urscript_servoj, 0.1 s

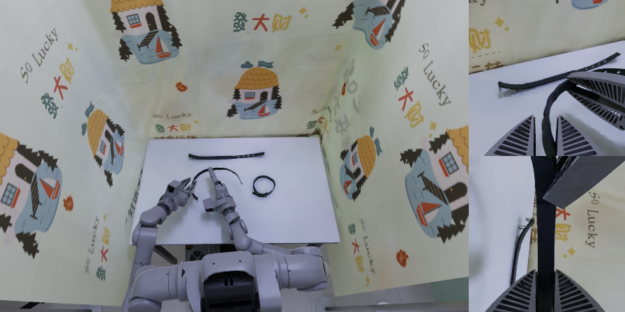R joints -67 -25 -65 -109 -76 -48 3, 542 63 84, 95 30 -10, 9 6 99, 20. L joints 94 22 -10 -148 -12 64 -26, 481 158 100, 74 -41 -54, -49 -87 0, 26. Camera -81 -15 1272, 51 -3 -86, -8 -100 -1
servoj([-1.1634, -0.4397, -1.1346, -1.8941, -1.3222, -0.8437, 0.0579]) # right
rq_move(212) # right
servoj([1.6380, 0.3813, -0.1760, -2.5898, -0.2092, 1.1203, -0.4623]) # left
rq_move(199) # left

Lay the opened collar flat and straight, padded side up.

rq_move(221) # right
rq_move(195) # left
